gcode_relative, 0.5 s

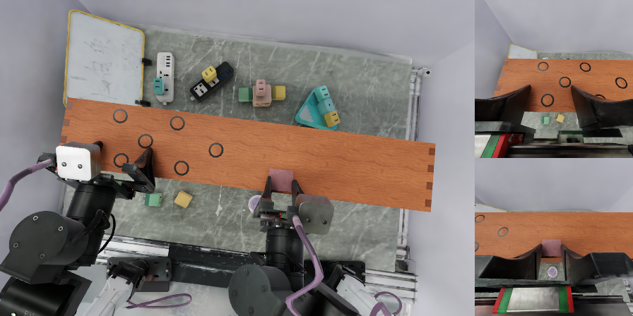R 287 -77 389, 95 -9 -32, -9 -100 0, 44. L 343 215 387, 93 -9 -35, -10 -100 0, 91. Camera 298 8 853, 7 -1 -100, 2 -100 1

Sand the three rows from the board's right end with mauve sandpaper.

T1 G91 G1 X2.2 Y-1.2 Z5.3 A-0.4 B-0.7 C-0.6 S28.9
T2 G91 G1 X0.0 Y0.0 Z0.0 A0.0 B0.0 C0.0 S91.9
